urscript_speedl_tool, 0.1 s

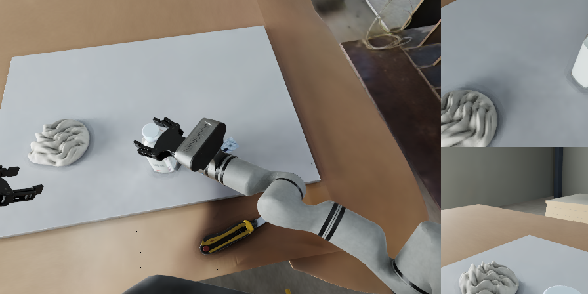R -159 525 297, -82 26 51, 53 -1 85, 62. L -388 499 177, 28 83 48, 84 3 -54, 63. Camera 708, 0 89 45, 100 0 0

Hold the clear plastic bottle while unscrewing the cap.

speedl(in_tool([-0.013, 0.000, 0.007, 0.00, 0.02, -0.09]), a=5) # right
rq_move(2) # right
speedl(in_tool([0.000, 0.000, 0.000, 0.00, 0.00, 0.00]), a=5) # left
rq_move(0) # left
